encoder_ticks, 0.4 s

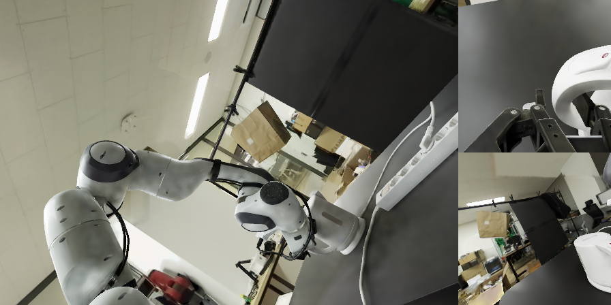R joints -1 26 12 -134 104 138 23, 508 223 113, 29 76 -57, 93 -36 -1, 41. Camera -61 -564 337, 69 71 17, 46 -24 -85
2033,2339,2182,519,3229,3615,2312,41

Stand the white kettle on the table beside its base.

2032,2343,2181,523,3230,3616,2309,40
